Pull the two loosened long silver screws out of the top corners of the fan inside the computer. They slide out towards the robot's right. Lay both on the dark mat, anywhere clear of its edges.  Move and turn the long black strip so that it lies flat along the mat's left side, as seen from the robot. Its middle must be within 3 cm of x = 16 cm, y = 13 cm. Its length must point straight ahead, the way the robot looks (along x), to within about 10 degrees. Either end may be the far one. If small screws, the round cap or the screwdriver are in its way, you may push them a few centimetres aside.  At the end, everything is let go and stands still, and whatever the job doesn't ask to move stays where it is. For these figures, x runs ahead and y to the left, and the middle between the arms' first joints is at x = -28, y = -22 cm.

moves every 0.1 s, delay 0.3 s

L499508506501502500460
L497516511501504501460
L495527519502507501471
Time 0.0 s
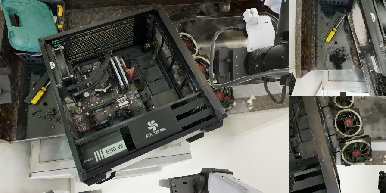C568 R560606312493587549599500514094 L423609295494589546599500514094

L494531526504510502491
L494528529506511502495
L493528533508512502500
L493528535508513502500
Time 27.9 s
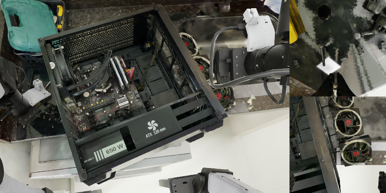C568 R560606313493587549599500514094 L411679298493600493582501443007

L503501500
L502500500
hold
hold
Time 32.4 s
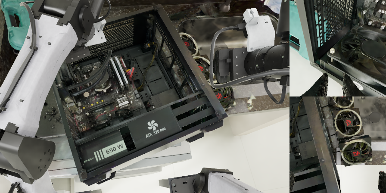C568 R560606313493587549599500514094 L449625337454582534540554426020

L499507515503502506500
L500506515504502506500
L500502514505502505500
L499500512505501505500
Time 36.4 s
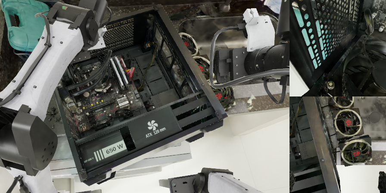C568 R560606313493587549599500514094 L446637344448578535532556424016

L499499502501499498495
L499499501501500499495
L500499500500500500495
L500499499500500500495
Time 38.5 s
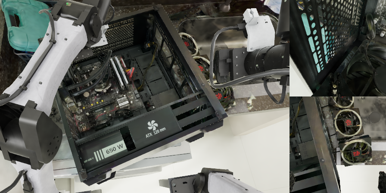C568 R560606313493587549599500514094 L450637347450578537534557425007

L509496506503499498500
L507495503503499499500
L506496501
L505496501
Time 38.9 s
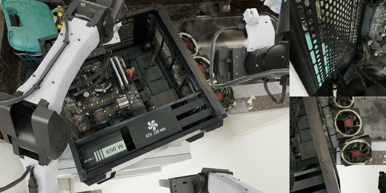C568 R560606313493587549599500514094 L458638351455579541533558426007

L505496501
L505496501
L505496501
L504497501
L502499500
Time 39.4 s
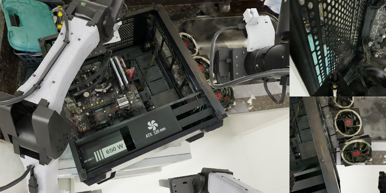C568 R560606313493587549599500514094 L458637351455579542534558426007

hold
L498501499
L498501499
L498500499
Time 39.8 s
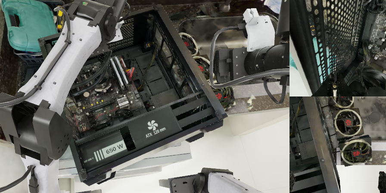C568 R560606313493587549599500514094 L459636351456579543535559428007

L498500499
hold
hold
hold
hold
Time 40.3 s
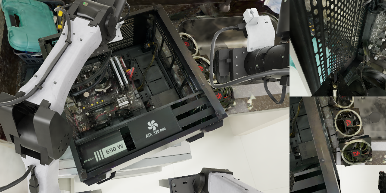C568 R560606313493587549599500514094 L459636351455578543535560428007

L497490496500499499500
L494479492501498499500
L488461485504495497500
L482448478506493495500
L475449469506493493500
L468449463506493490500
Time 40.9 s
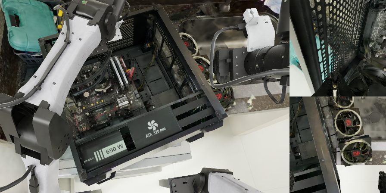C568 R560606313493587549599500514094 L459633350455578543535560428007

L465455460506493488500
L466471459504494486500
L470488460502495485500
L472497461500497484500
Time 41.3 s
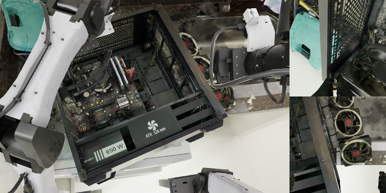C568 R560606313493587549599500514094 L450620343455578544543562434007

L484496475503499486500
L486491479506500485500
L485490479507500485500
L480491474507500484500
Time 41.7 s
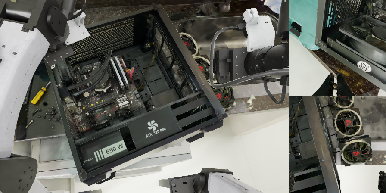C568 R560606313493587549599500514094 L438620329460584537555554436007

L485489481507501487500
L487491482507502487500
L487495480506502486500
L482500474505501484500
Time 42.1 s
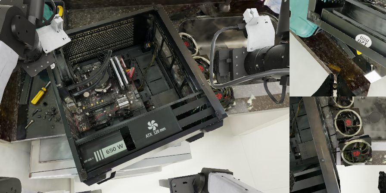C568 R560606313493587549599500514094 L429619321466587535564549441007

L487496481506502488500
L492500482506503488500
L494507482504503487500
L488515476502502485500
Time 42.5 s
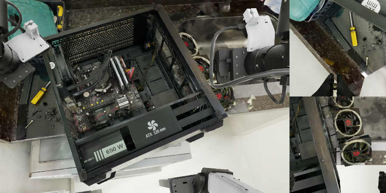C568 R560606313493587549599500514094 L422620314473590533571542444007

L492508484504502489500
L499513488503503490500
L503519490503504491500
L500528486501502490500
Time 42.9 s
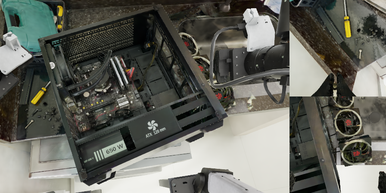C568 R560606313493587549599500514094 L415625306481594529578533446007

L499518491503502492500
L503519497503502494500
L507523501502503495500
L508535497499502494500
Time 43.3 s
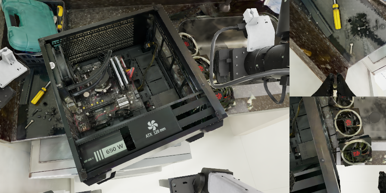C568 R560606313493587549599500514094 L412636299488597520582521446007

L506525499501502495500
L506528502500501495500
L505534503499500496500
L507545500495500495500
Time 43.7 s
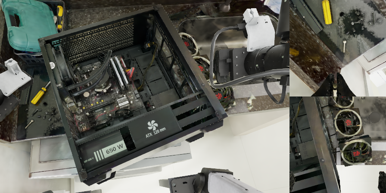C568 R560606313493587549599500514094 L413643297490598516582517445007

L506535500497499496500
L505533502498499497500
L506534503498499497500
L507535501497499497500
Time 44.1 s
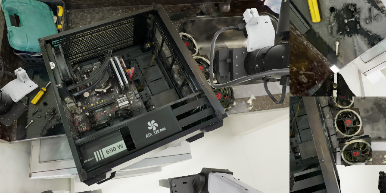C568 R560606313493587549599500514094 L414656295494600507583509445007

L507537501496499497500
L506532503498499498500
L506529504499499498500
L506521503
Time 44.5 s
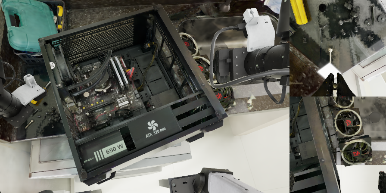C568 R560606313493587549599500514094 L415664295495600502583505445007

L506518502500500498500
L506516502
L506518500499500497500
L507517499
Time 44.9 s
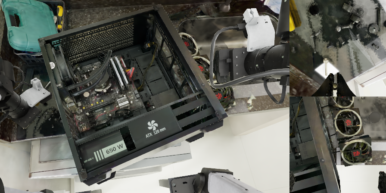C568 R560606313493587549599500514094 L415672296495600499584503445007

L506515499
L507513499500500498500
L507513498
L507514498499500497500
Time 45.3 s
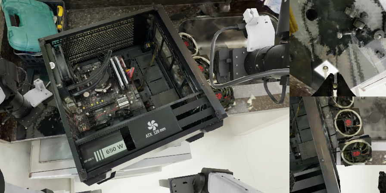C568 R560606313493587549599500514094 L416676297496600497584502445007

L506511497
L506508497
L506505498
L506504498
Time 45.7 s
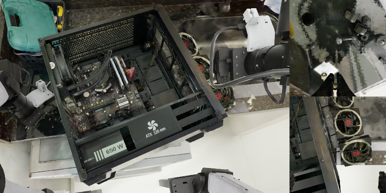C568 R560606313493587549599500514094 L416678297496600496584501445007

L506504498
L506504497
L505503497
L504502498
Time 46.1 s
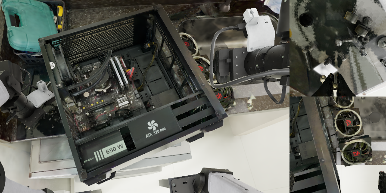C568 R560606313493587549599500514094 L416679297496600496584501445007

L503500501
L503499502
L503499501
L502499500
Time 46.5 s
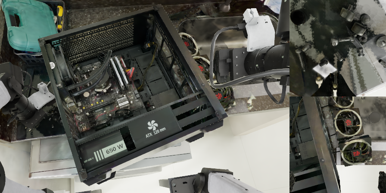C568 R560606313493587549599500514094 L417680296496600495584500445007

L502499500
L501498501
L500498501
L500498501
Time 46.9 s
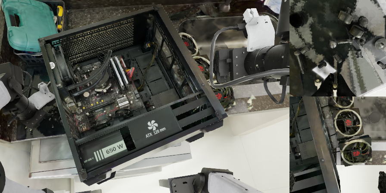C568 R560606313493587549599500514094 L417681296497600495584500445007

L499498500
L499498501
L499498501
L499498501
L499498501
L499498500
L499498500
L499498501
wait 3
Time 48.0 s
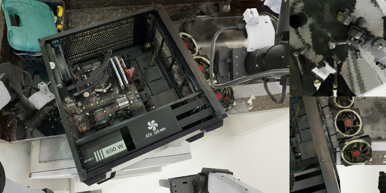C568 R560606313493587549599500514094 L417681296498600496584499445007

L500499500500500501514
L500499500500500501510
L500499500500500501505
hold
hold
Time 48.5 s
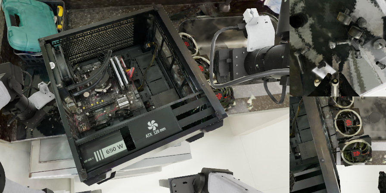C568 R560606313493587549599500514094 L417680296498600496584500445015

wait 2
L498490499
L498479498
L497464492504496500523
L496453487507492499523
L497452479510487498512
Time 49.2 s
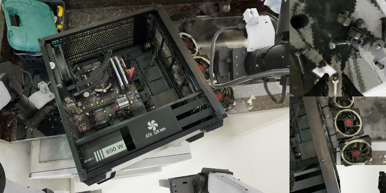C568 R560606313493587549599500514094 L418679296498600496584500445017

L499458474511484496500
L502466472511483494500
L506473469510483493500
L506475470510483492500
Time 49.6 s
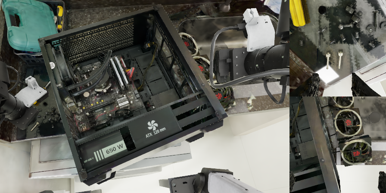C568 R560606313493587549599500514094 L415664294494599509587510452039

L506474472511483492500
L506485481507488492500
L507497489502493493500
L507508495499498493500
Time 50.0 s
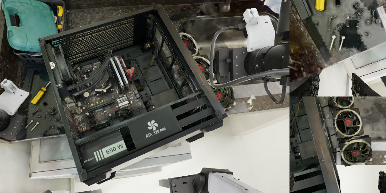C568 R560606313493587549599500514094 L414651286492597524594515470039

L506510497498499494500
L504510498498499495500
L504509498498499495500
L502507499498499496500
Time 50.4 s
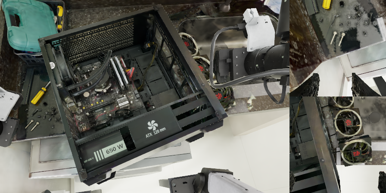C568 R560606313493587549599500514094 L415647283492595529596514478039

L501506499498500497500
L501504500
hold
hold
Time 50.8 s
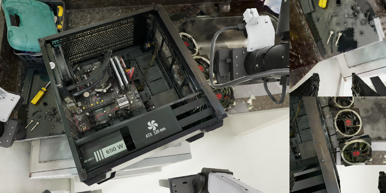C568 R560606313493587549599500514094 L416648282495596528597511479039

hold
hold
hold
hold
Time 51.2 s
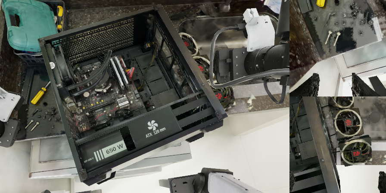C568 R560606313493587549599500514094 L416649282496596528597510479039

hold
hold
hold
hold
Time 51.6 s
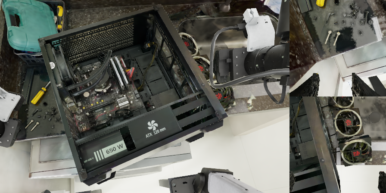C568 R560606313493587549599500514094 L416649282496596527597510479039

hold
hold
hold
hold
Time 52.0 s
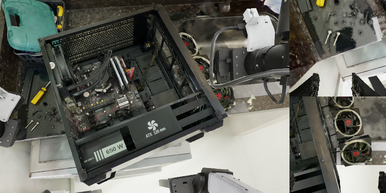C568 R560606313493587549599500514094 L416649282496596527597510479039

done
